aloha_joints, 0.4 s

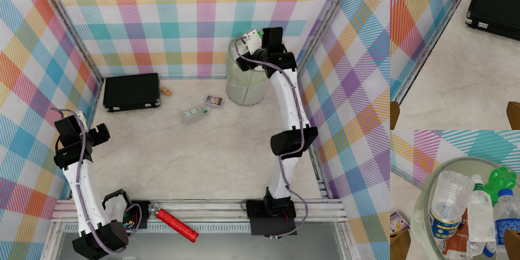R joints 8 116 136 -53 -3 -27, 544 -218 360, 81 17 -56, 42 -84 35, 80. L joints 25 50 59 -53 1 0, 235 415 253, 65 30 -70, 42 -91 0, 92. Camera -159 -1 970, 50 1 -87, 0 -100 -2
[0.445, 0.873, 1.037, -0.930, 0.013, 0.006, 0.99, 0.148, 2.027, 2.370, -0.932, -0.054, -0.478, 0.86]

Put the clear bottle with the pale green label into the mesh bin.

[0.445, 0.873, 1.037, -0.930, 0.013, 0.006, 0.99, 0.259, 1.991, 2.251, -0.979, -0.103, -0.707, 0.87]
